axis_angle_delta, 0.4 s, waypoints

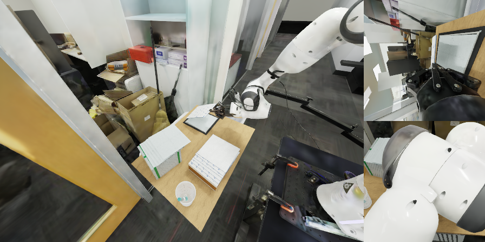R 636 -249 178, 91 -2 -41, -41 1 -91, 3. Camera 389 406 753, 44 -56 -70, -81 -58 -5

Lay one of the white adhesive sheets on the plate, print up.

position: 1.0 -1.2 -2.7; rotation: 0.14 0.37 -0.92 2.6; gripper: 0.0
